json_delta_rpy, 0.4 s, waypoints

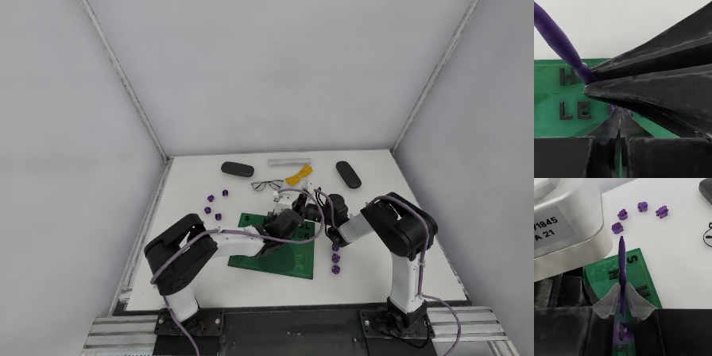R 329 26 110, 30 95 -1, 92 -30 -24, 6. L 303 22 55, 78 -16 -60, -17 -98 4, 1. Camera -115 52 825, 64 3 -76, 1 -100 -3

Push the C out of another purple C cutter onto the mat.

{"right": {"position": {"x": 13.1, "y": -0.7, "z": 11.1}, "rotation": {"roll": 0.0, "pitch": 0.3, "yaw": 1.2}, "grip": 0.00}, "left": {"position": {"x": -4.2, "y": 5.0, "z": 7.5}, "rotation": {"roll": 1.6, "pitch": 1.5, "yaw": -0.1}, "grip": 0.00}}
